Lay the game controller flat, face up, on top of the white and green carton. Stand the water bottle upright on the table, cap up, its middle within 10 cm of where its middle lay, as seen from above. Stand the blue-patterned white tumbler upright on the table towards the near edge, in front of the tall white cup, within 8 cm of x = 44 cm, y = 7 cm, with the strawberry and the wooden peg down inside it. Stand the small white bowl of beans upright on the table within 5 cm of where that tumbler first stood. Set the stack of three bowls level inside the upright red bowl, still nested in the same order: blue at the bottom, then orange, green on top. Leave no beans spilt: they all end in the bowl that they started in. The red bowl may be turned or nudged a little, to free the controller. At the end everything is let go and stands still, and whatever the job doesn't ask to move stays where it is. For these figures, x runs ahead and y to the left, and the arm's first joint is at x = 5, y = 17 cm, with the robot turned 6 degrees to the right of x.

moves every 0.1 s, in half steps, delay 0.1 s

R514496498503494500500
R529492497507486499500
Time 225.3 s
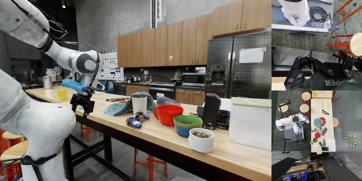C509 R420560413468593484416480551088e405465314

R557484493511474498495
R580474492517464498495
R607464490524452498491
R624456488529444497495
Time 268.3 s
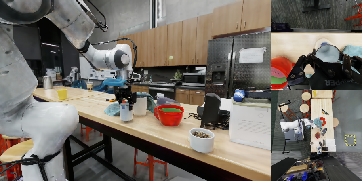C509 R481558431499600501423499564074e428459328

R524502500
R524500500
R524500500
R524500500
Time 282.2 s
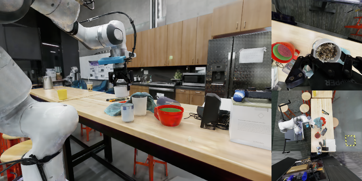C509 R472530432503600501409502542082e423460322

R362502631498496507490
R365502637498498507490
R366502641498498507490
R368502644498498504490
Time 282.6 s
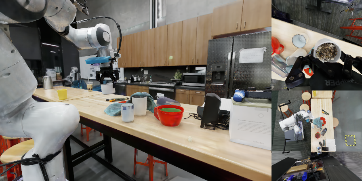C509 R451528449502600501407502537082e424458331

R367504646498498504490
R365504647498498504490
R365504647498498507490
R365504650498498507490
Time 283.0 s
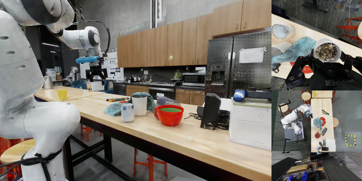C509 R431525466503600501405502532082e422456346

R365504650498498507490
R364506648495498507490
R362508647494498505490
R370530637494498505490
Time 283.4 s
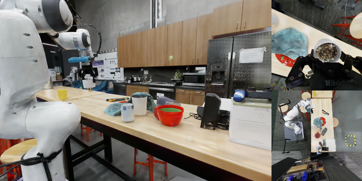C509 R411523485502600503404501527082e419456363

R378550628491498505490
R398592608491500505490
R418626591491502505490
R439654570494504505490
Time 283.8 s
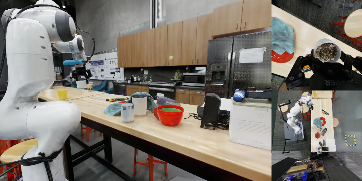C509 R395530499502600501402502522082e415461379

R456668556497506505490
R471662540498508504490
R481654524498508504490
R488628510500508506490
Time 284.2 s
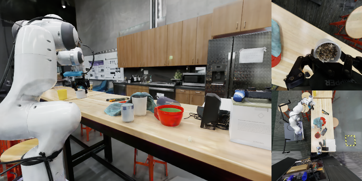C509 R390551506502600500402502521082e412465389

R491606505500508506490
R493580501500508506490
R494564500500508506490
R496552498500508506490
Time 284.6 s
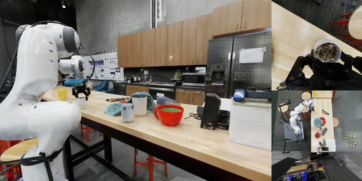C509 R389561507502600500402502521082e411467392

R496546498501508504490
R496540498501508504490
R496536498500508506490
R496532498498508504490
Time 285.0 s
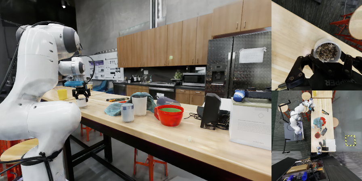C509 R389563507502600500402502521082e411467393

R496530498498508504490
R496530498498508504514
R496530498498508504506
R497528500500508503506
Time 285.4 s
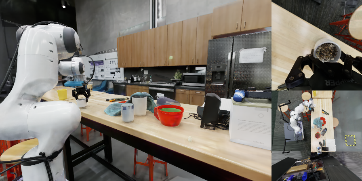C509 R389564507501600500402501522087e411467393

R500522500500506503500
R502516499
R502510499
hold
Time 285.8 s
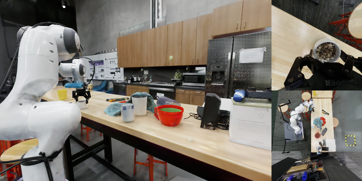C509 R389567507500600500403500525088e411468394

hold
hold
hold
hold
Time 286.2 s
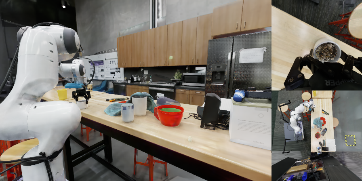C509 R389567507500600500403500524088e411468394

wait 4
R499482493
R498468486
R496446477
R494426468
R508410457497502500500
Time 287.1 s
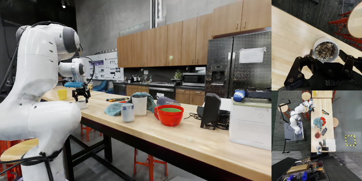C509 R388563507499600501403499524088e412466391

R521400451496506498500
R563412454496512498500
R598430461496518498500
R641454468496524498495
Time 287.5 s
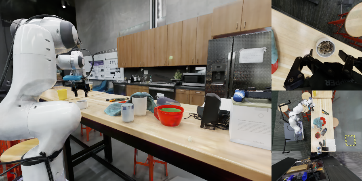C509 R393550503500600502404499529088e414463385

R669474473494528500495
R684484475494530500494
R685486476494530502500
R679484476494528502500
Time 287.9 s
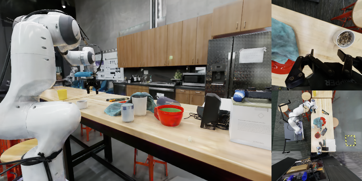C509 R421547502501600502411500545080e419462382

R675482477494528502500
R673480481494526502495
R671476485495526504495
R672476492495526504493
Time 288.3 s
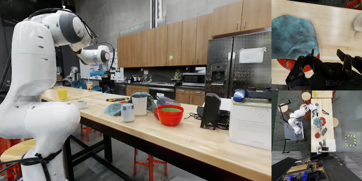C509 R448545500501600502420500560075e424462382

R675480498494526502500
R677486504494526502495
R678488508494526502500
R671492509494524502500
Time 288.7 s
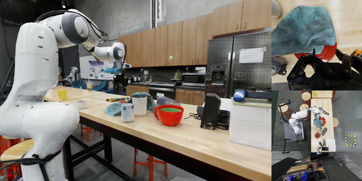C509 R475541498501600503431499572069e429464386

R664494510494522502500
R634514512494518502500
R605530512494514502500
R566542512493506501500
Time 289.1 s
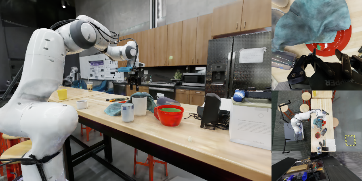C509 R498542498501600503441498581069e435469393

R535542510494500502500
R516528510494496502500
R509512508
R508500506
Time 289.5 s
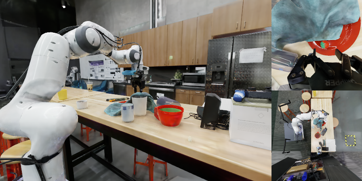C509 R501548499501600500443500582069e437472397

R508498503
R507498502
R507500502
R506500500
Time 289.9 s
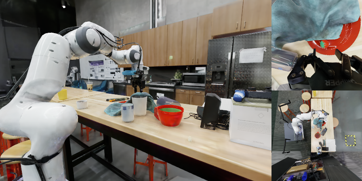C509 R502547499501600501442500582069e437472397

R504502499
hold
hold
R496500501
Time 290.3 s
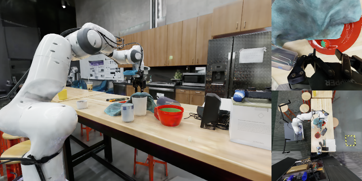C509 R503548499500600499441500581069e438473398

R496498501
hold
hold
hold
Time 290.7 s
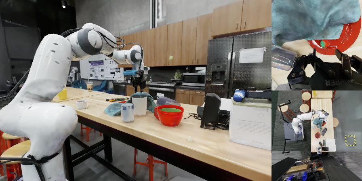C509 R502547500500600499441500581069e438474399

hold
R497516503
R494532508
R490562513
R489588518
R493594516
R498590513
